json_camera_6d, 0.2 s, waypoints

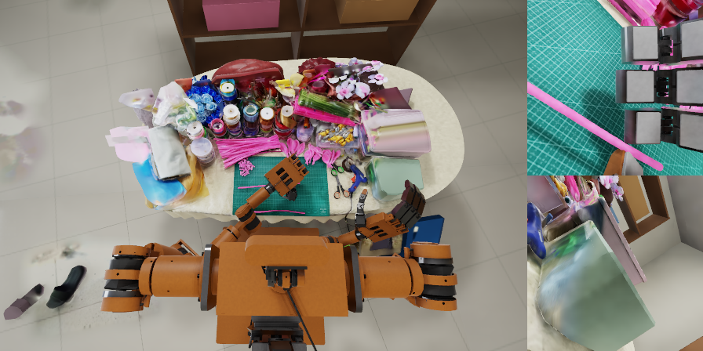R 480 78 1174, 1 -75 66, -100 -2 0, 114, tips -129 -30 147, -226 -162 111, -203 -194 109, -177 -221 95. L 134 30 1310, -10 27 96, 6 -96 27, 10, tips -136 68 120, -112 84 113, -83 104 113, -60 128 102. Camera 1271, 0 -34 -94
{"right": {"position": [0.480, 0.078, 1.174], "rotation": [-0.013, 0.660, 0.751, -1.000, -0.016, -0.004], "gripper": 0.114, "thumb": [-0.129, -0.030, 0.147], "index": [-0.226, -0.162, 0.111], "middle": [-0.203, -0.194, 0.109], "ring": [-0.177, -0.221, 0.095]}, "left": {"position": [0.134, 0.030, 1.310], "rotation": [-0.993, -0.088, -0.084, 0.062, -0.960, 0.273], "gripper": 0.010, "thumb": [-0.136, 0.068, 0.120], "index": [-0.112, 0.084, 0.113], "middle": [-0.083, 0.104, 0.113], "ring": [-0.060, 0.128, 0.102]}}

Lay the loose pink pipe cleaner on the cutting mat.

{"right": {"position": [0.480, 0.078, 1.174], "rotation": [-0.014, 0.660, 0.751, -1.000, -0.016, -0.004], "gripper": 0.114, "thumb": [-0.129, -0.030, 0.147], "index": [-0.225, -0.162, 0.112], "middle": [-0.203, -0.194, 0.109], "ring": [-0.176, -0.221, 0.095]}, "left": {"position": [0.136, 0.042, 1.325], "rotation": [-0.993, -0.082, -0.086, 0.054, -0.956, 0.287], "gripper": 0.009, "thumb": [-0.136, 0.067, 0.121], "index": [-0.113, 0.084, 0.114], "middle": [-0.083, 0.104, 0.113], "ring": [-0.060, 0.127, 0.101]}}
